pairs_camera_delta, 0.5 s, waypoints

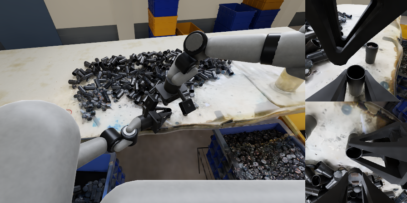R 55 0 598, -13 55 83, -84 38 -38, 18. L 61 43 620, 84 -30 46, 54 59 -60, 24. Base. Camera 972, 0 -71 -71

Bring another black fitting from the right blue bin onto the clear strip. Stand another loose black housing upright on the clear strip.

R: position x=+1 y=+6 z=+1 rotation rx=-0.3 ry=+0.0 rz=-0.6 grip=-18 | L: position x=-2 y=+3 z=+3 rotation rx=-0.8 ry=-0.1 rz=+0.9 grip=-24 | base forward=+0 left=+0 turn_left=+0.0
